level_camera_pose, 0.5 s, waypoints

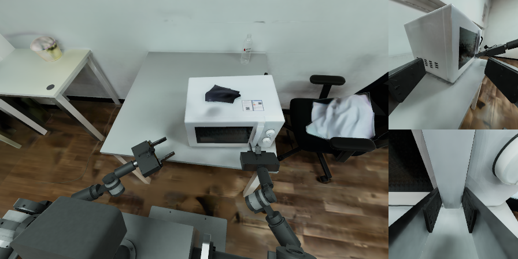R 236 828 426, 4 42 90, 100 1 -5, 27. L -195 749 401, 87 -1 50, 50 0 -87, 86. Base. Camera 1642, -7 83 55, 100 9 0
R559707356504542590600501495027 L451687350587499550550500413086 B500500500

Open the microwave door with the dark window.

R559707356505542590600500494020 B500500501
